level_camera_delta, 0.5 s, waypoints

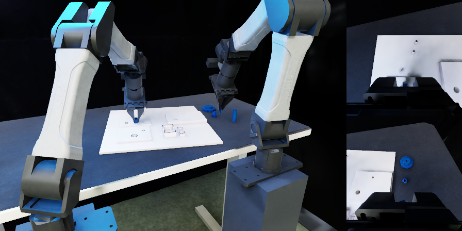R 179 278 834, -11 82 56, 98 0 20, 9. L -142 314 805, -10 84 53, 99 1 17, 10. Camera 344, 0 35 94, 100 1 0

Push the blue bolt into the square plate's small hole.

R496492500500500500491 L500490500502500499514
